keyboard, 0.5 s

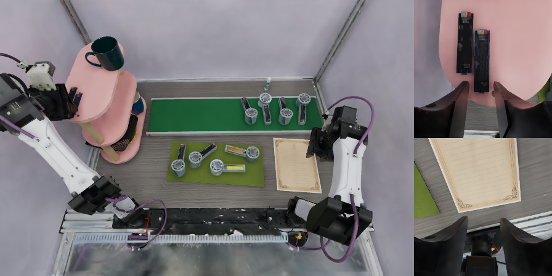R 393 781 363, 10 94 32, 96 0 -30, 43. L -451 571 440, -3 59 80, 100 0 4, 33. Camera 966, -2 87 49, 100 2 0

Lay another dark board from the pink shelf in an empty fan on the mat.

L> a1
